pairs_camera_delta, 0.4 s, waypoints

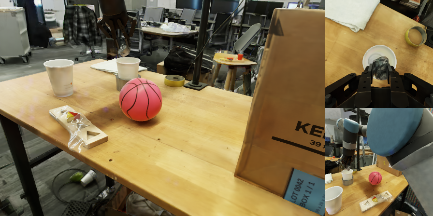R -133 -220 746, 13 71 69, 98 -1 -18, 23. Camera 312, 6 -89 -44

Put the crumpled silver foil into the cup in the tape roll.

position x=+12 y=+5 z=+16 rotation rx=+0.7 ry=+3.0 rz=+2.5 grip=-23
